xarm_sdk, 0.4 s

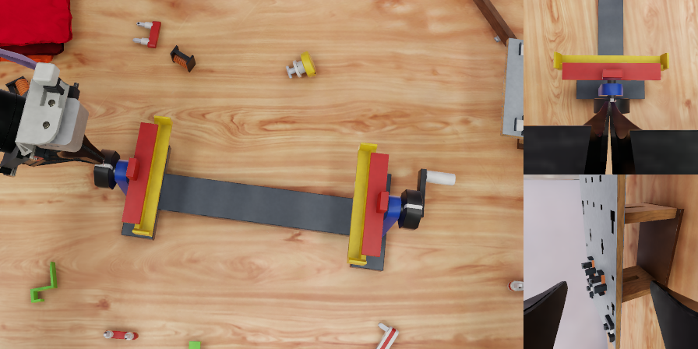R 328 -411 118, 78 -50 -37, -39 6 -92, 88. L 319 187 152, -12 -80 -59, -99 14 1, 0. Camera 148 -1 755, 24 0 -97, 0 -100 0
right.set_servo_cartesian([327.6, -411.0, 118.0, -111.9, -8.7, -119.0])
right.set_gripper_position(836)
left.set_servo_cartesian([318.7, 187.4, 152.5, 179.3, -54.0, -97.5])
left.set_gripper_position(0)

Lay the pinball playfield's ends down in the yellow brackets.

right.set_servo_cartesian([330.5, -409.1, 122.2, -111.0, -8.1, -118.3])
right.set_gripper_position(843)
